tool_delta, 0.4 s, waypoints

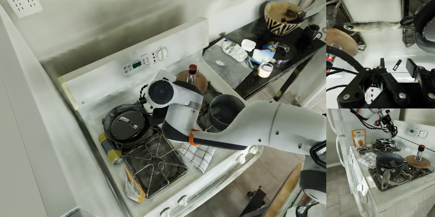R -34 764 549, -8 83 55, -95 11 -30, 48. Camera 950, 0 84 54, 100 0 0

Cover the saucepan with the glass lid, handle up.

R528603478466515453501
